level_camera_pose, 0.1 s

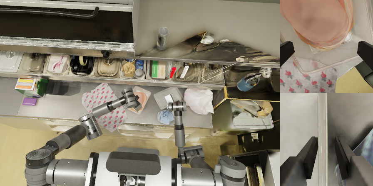R 255 1296 439, 24 90 36, 41 25 -88, 21. L -41 1226 416, 8 99 8, 68 0 -74, 79. Camera 1315, 0 92 38, 100 0 0
R564824360524590536541525412021 L490807354508599508568500426079

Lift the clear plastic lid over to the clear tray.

R565824360525590536541524412000 L490807354508599508567500426078
